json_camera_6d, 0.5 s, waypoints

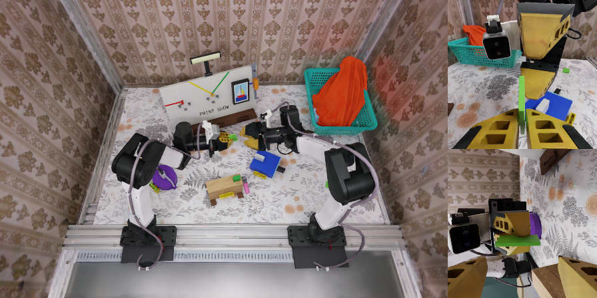R 78 -40 928, -94 7 32, 32 46 83, 61. L 25 -36 944, 99 -12 11, 16 84 -52, 4. Camera 949, -3 -49 -87
{"right": {"position": [0.078, -0.040, 0.928], "rotation": [0.088, -0.884, 0.458, 0.319, 0.461, 0.828], "gripper": 0.061}, "left": {"position": [0.025, -0.036, 0.944], "rotation": [0.029, -0.526, -0.850, 0.156, 0.843, -0.516], "gripper": 0.004}}

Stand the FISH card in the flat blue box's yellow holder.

{"right": {"position": [0.077, -0.044, 0.926], "rotation": [0.089, -0.887, 0.454, 0.315, 0.457, 0.832], "gripper": 0.062}, "left": {"position": [0.025, -0.036, 0.944], "rotation": [0.029, -0.523, -0.852, 0.155, 0.844, -0.513], "gripper": 0.000}}
